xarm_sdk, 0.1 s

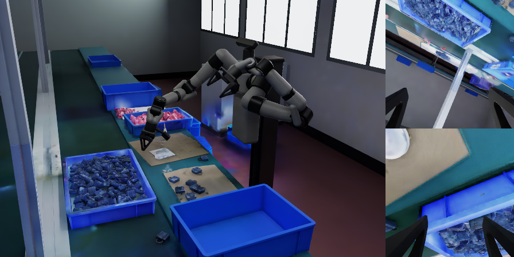R 559 11 92, 34 5 -94, 36 91 18, 61. L 278 254 426, 79 0 -61, -31 86 -41, 89. Camera 898 1707 817, -31 -89 -34, -94 33 0
right.set_servo_cartesian([558.5, 11.2, 92.2, 169.3, 16.9, 155.2])
right.set_gripper_position(580)
left.set_servo_cartesian([278.3, 253.8, 425.7, -146.0, 42.8, -135.3])
left.set_gripper_position(841)

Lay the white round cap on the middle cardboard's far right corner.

right.set_servo_cartesian([514.5, -8.4, 81.4, 174.1, 7.4, 147.2])
right.set_gripper_position(604)
left.set_gripper_position(840)
